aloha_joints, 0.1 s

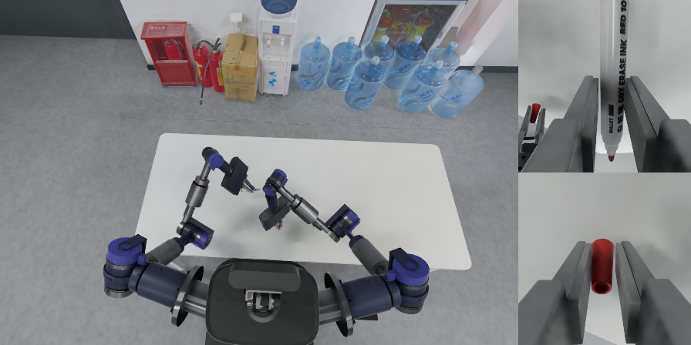R joints 145 -96 -127 -72 36 132 17, 315 -66 56, -18 -19 -97, 71 -70 1, 13. L joints 44 101 -84 -81 -37 112 -121, 477 79 113, -15 -57 -81, 97 -26 0, 14. Camera -95 7 1405, 46 3 -89, 5 -100 0
[0.771, 1.769, -1.469, -1.410, -0.638, 1.961, -2.118, 0.16, 2.538, -1.676, -2.209, -1.265, 0.636, 2.312, 0.304, 0.15]

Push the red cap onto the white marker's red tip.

[0.771, 1.769, -1.469, -1.410, -0.638, 1.961, -2.118, 0.00, 2.580, -1.682, -2.180, -1.268, 0.651, 2.357, 0.306, 0.00]
